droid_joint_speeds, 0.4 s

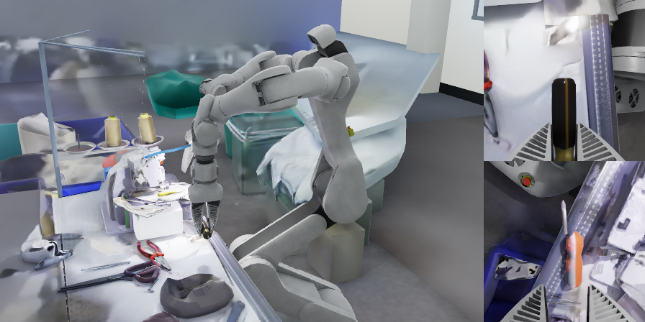R joints -55 -88 -30 -139 -26 -15 74, 281 -313 119, 30 -8 -95, 75 64 18, 46. L joints -39 58 126 -128 -55 62 -28, 255 204 104, 2 -6 -100, -99 -15 -1, 26. Base. Camera 339 1676 871, -13 -93 -34, -99 13 0

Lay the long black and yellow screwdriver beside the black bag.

[0.00, 0.00, 0.00, 0.00, 0.00, 0.00, 0.00, 0.62, 0.51, -0.03, -0.27, 0.22, -0.55, 0.14, 0.72, 1.00, 0.000, 0.000, 0.000]
